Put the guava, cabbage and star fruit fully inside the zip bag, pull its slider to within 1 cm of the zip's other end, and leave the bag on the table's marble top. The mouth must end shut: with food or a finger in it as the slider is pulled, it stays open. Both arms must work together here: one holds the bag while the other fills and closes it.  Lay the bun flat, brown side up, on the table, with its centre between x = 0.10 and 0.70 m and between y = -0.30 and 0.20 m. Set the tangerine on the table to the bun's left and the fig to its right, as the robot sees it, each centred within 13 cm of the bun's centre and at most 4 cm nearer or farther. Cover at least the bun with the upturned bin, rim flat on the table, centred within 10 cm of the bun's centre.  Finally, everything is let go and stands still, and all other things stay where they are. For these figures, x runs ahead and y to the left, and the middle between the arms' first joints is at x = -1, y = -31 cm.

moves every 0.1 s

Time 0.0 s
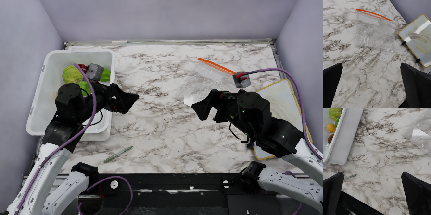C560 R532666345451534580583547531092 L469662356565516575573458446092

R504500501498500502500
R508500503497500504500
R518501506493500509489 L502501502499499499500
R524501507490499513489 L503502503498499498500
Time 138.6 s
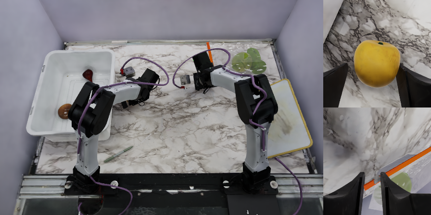C560 R555729415509585552484450585026 L458734393455572553585515551074

R505503491496499499490
R504505492497500499490
R504507494497500499490
R502507495
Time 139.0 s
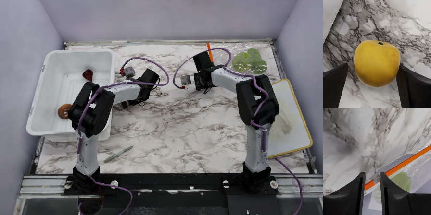C560 R556728414509585551483450585025 L458734393455572553585515551074

R502507496
R501507496
R501507496
R501506497
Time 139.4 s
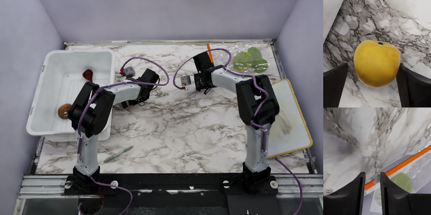C560 R556729413510586551482451585025 L458734393455572553585515551074

R500505498498500500504
R500504498
R500504499499500500490
R499503501
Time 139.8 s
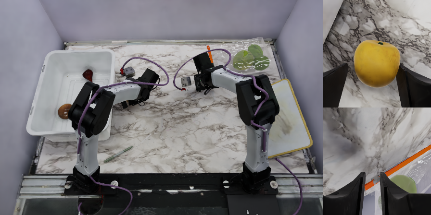C560 R556729412510586549482453586025 L458734393455572553585515551074

R499502502500500501504
R499501502
R499501503
R499501503
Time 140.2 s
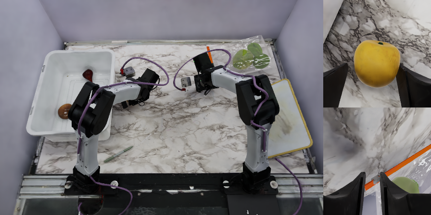C560 R556730412510587549482453587025 L458734393455572553585515551074

R500500503
R500499503
R500497504
R500496504
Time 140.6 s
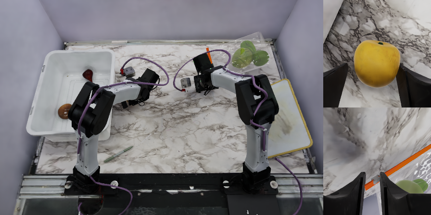C560 R556731412509587548482454587024 L458734393455572553585515551074

R501496503
R501497503
R501497502
R501497502
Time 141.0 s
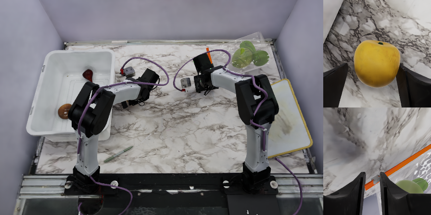C560 R556731412509587548482454587024 L458734393455572553585515551074

R501497502
R501497502
R500497502
R500497502
R500497501500501500508
R499498501
R499497501498502500514
R499497500496502499500
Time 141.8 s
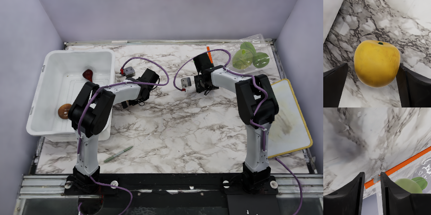C560 R556731412510588547483455588027 L458734393455572553585515551074

R499497500493502499500
R497494503493502499492
R496493504492502500494
R497493503491503500500
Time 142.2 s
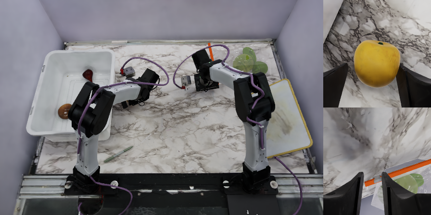C560 R557731411513592537486465592031 L458734393455572553585515551074

R497494501489503499505
R498495499488503499500
R497495498489502499505
R498496496490502499500
